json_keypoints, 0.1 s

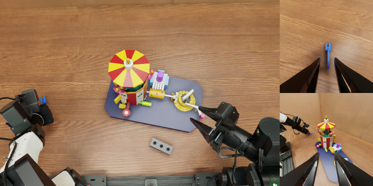R 183 -125 254, 61 73 -31, 76 -65 -1, 37. L 270 398 42, 61 19 -77, 30 -95 1, 36. Camera 30 36 886, 33 -1 -94, -2 -100 0
{"right": {"points": [108.9, -212.3, 291.2, 160.9, -106.6, 254.6, 204.5, -143.7, 253.9]}, "left": {"points": [196.4, 375.9, 134.7, 278.2, 371.7, 42.8, 261.4, 424.6, 42.1]}}

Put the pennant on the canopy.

{"right": {"points": [108.9, -212.3, 291.2, 160.4, -106.2, 254.7, 204.9, -144.1, 254.0]}, "left": {"points": [199.6, 374.3, 130.9, 281.7, 370.9, 39.0, 264.5, 424.8, 39.1]}}
